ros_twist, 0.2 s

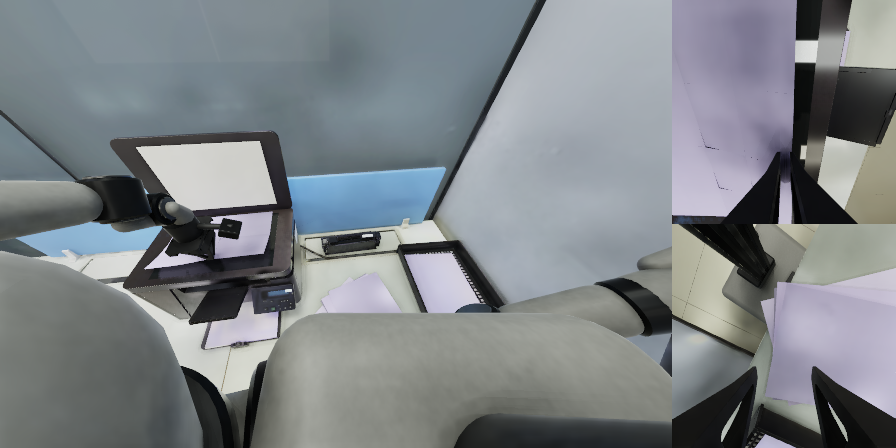R 147 -103 128, -13 16 -98, 82 57 -1, 49. L 342 389 283, 2 0 -100, -99 -15 -2, 8. Base. Camera 62 62 692, 69 0 -72, 0 -100 0

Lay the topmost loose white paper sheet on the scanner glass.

right_twist: {linear: {x: 0.008, y: 0.000, z: 0.000}, angular: {x: 0.00, y: -0.01, z: -0.01}}
right_gripper: {position: 0.050}
left_twist: {linear: {x: -0.027, y: -0.015, z: -0.097}, angular: {x: -0.03, y: 0.06, z: -0.01}}
left_gripper: {position: 0.000}
cmd_vel: {linear: {x: 0.000, y: 0.000}, angular: {z: 0.00}}
